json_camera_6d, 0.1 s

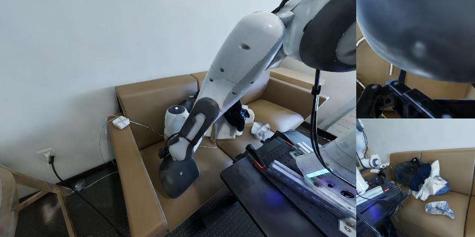R -47 219 666, -12 75 65, -79 33 -52, 87. Camera 760, 6 -74 -67
{"arm": {"position": [-0.047, 0.219, 0.666], "rotation": [0.599, 0.578, -0.554, -0.792, 0.327, -0.516], "gripper": 0.087}}

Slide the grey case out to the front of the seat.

{"arm": {"position": [-0.017, 0.231, 0.662], "rotation": [0.628, 0.543, -0.558, -0.774, 0.363, -0.518], "gripper": 0.088}}
